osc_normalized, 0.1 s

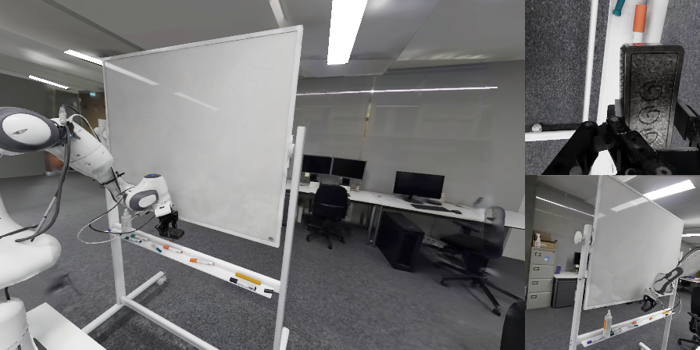R 544 38 154, 27 0 -96, 95 14 27, 51. Camera -76 -698 669, 92 34 -19, 36 -93 8

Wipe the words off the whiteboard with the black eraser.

[0.020, 0.031, -0.099, 0.026, 0.026, -0.018, 0.69]
